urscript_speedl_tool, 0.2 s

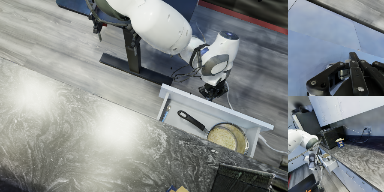R 308 966 221, 3 88 -47, 100 -1 4, 0. Camera 823, 0 97 24, 100 0 0

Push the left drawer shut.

speedl(in_tool([-0.094, -0.048, 0.049, 0.00, 0.01, 0.01]), a=5)
rq_move(255)
